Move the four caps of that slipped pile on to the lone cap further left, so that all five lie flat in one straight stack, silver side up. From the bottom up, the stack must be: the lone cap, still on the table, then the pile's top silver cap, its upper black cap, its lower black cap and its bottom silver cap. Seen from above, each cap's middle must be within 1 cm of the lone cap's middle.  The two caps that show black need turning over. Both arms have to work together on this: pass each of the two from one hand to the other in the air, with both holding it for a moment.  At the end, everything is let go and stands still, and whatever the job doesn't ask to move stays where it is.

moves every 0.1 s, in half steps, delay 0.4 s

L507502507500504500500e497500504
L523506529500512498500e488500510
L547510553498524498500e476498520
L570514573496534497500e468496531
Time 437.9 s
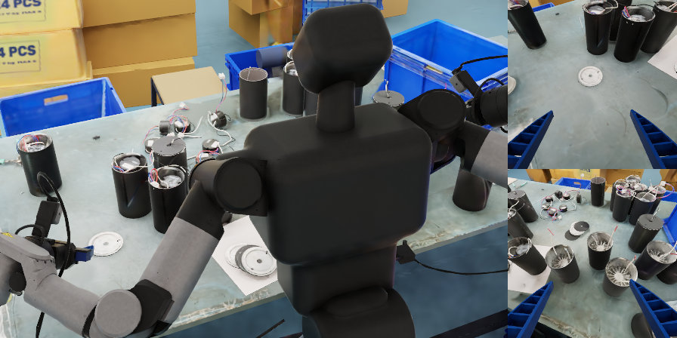C536 R610713584444559559573502568102e649677478 L395746511515558580598499482102e444711432

L593518582495542495500e461492538
L610522578493548495500e456488543
L620526566491552496500e455484549
L623528548491552496500e457482549
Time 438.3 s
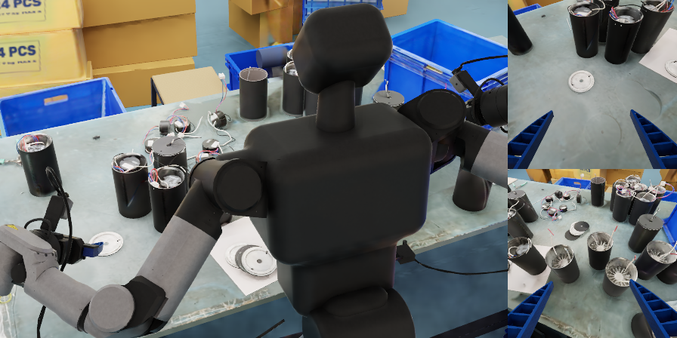C536 R610713584444559559573502568102e649677478 L400748517522558578597498474102e442711433

L623530528487552496500e459476550
L615530506484550497500e461472548
L599528489484546499500e466472545
L582528474482538499500e471472538
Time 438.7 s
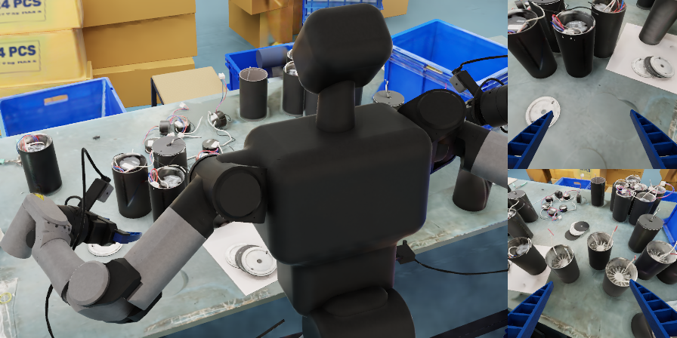C536 R610713584444559559573502568102e649677478 L425753533551561560580492440102e432708443

L565526467484532499500e476472532
L547520466486526500500e481476525
L532514471488518500500e487482518
L518508481494512501500e492488511
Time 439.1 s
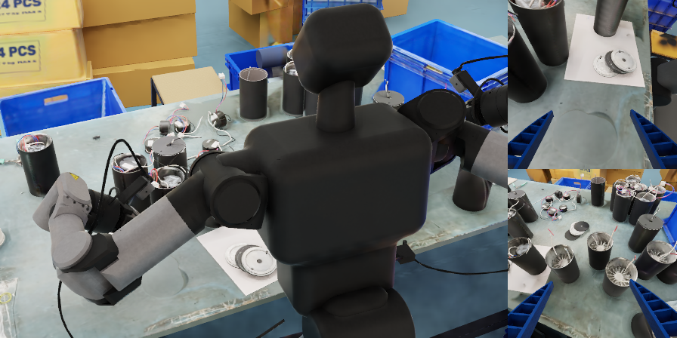C536 R610713584444559559573502568102e649677478 L447759534569565532555482418102e425703452

L508504491e497494504
hold
hold
hold
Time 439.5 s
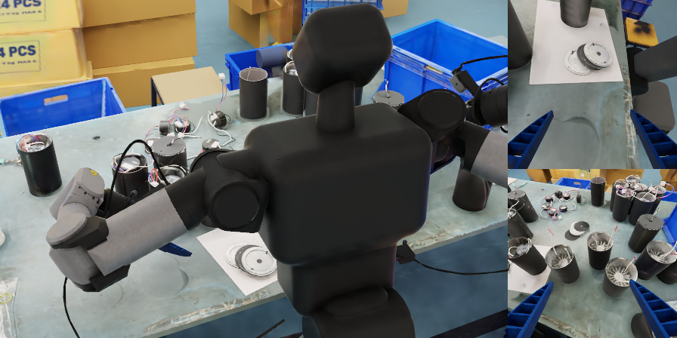C536 R610713584444559559573502568102e649677478 L456763527573567514541474412102e421698457

hold
L506500503e499502504
L519506507500506500500e500508512
L538514513502514500500e499516526
L558518518504522501500e501524539
L573520523506530501500e503528553
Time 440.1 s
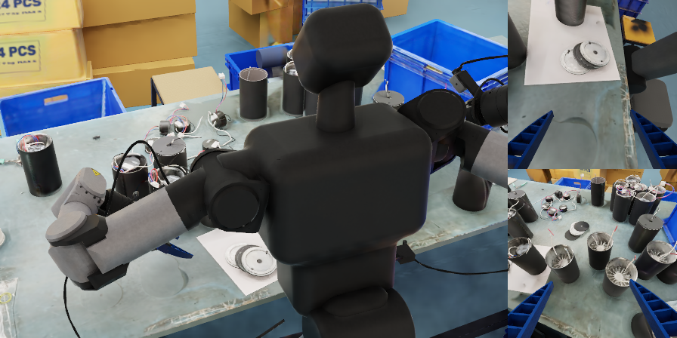C536 R610713584444559559573502568102e649677478 L457763527573567512539474412102e421698458

L587520526509536504500e505528566
L595518525511540506500e507524574
L598516521512546510500e509520585
L596516517516552513500e513512596
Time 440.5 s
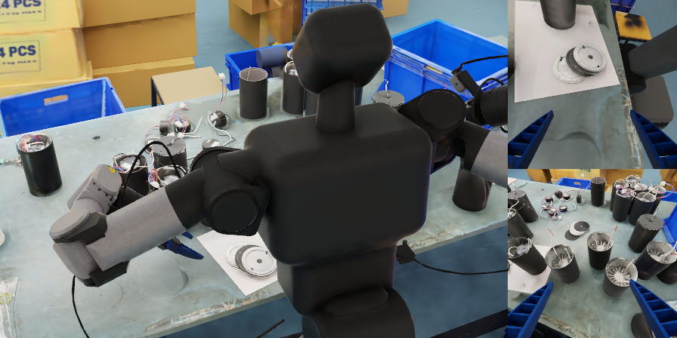C536 R610713584444559559573502568102e649677478 L466766530573568505528476407102e421701464

L593514512518554515500e517504600
L582516508519554518500e523494602
L568514504521554520500e525484600
L551514501520554524500e528476594
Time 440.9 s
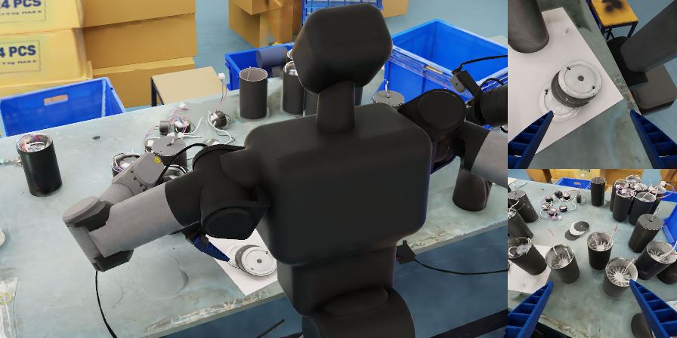C536 R610713584444559559573502568102e649677478 L485771534568573488500484401102e423706480

L536514500520550524500e531472587
L522514500519546522500e529468574
L510514500517540521500e528466562
L502510502515532519500e524470549
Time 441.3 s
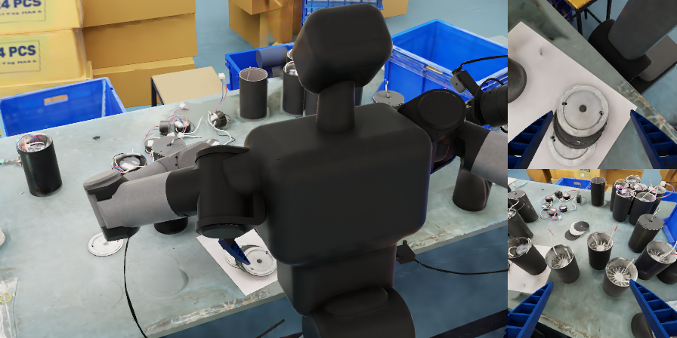C536 R610713584444559559573502568102e649677478 L500774535549584476463495407102e427704500

L499506504512522512500e518476534
L499504504507514507500e511486520
L500502500501506504500e506494509
hold
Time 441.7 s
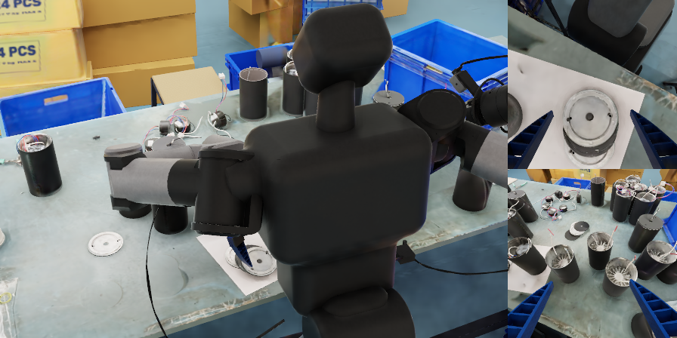C536 R610713584444559559573502568102e649677478 L504777535528593475437498423102e433698515

hold
hold
hold
L497512504
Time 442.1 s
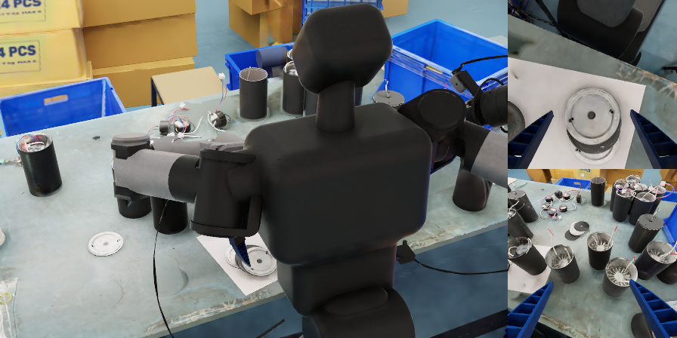C536 R610713584444559559573502568102e649677478 L504778536521595477430498428102e435695519

L495524505
L495528503
L495528503e502496502
L495528505e501494504
L495520503
L500512502
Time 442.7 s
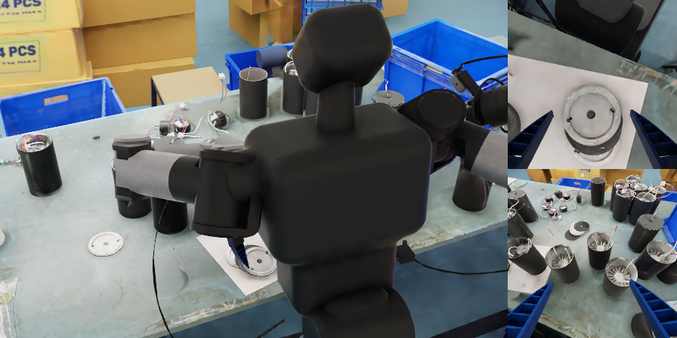C536 R610713584444559559573502568102e649677478 L503781537520595477430498428102e436696519

L500510502
L500508500
L500504498
L502502500500500498480
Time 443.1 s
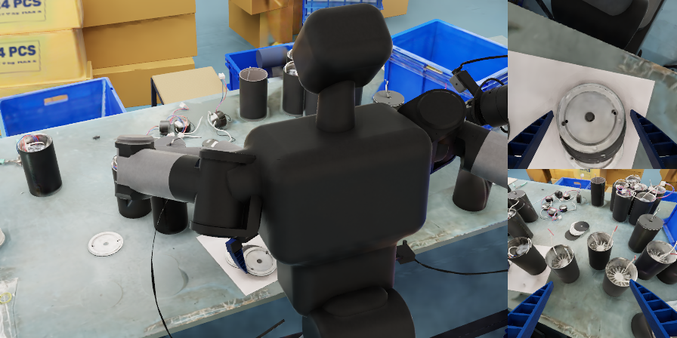C536 R610713584444559559573502568102e649677478 L502785537520595477430498428102e436696520

L502502500502500498480
L500502500500498500490
L500500500500498500490
L500500500500500500490
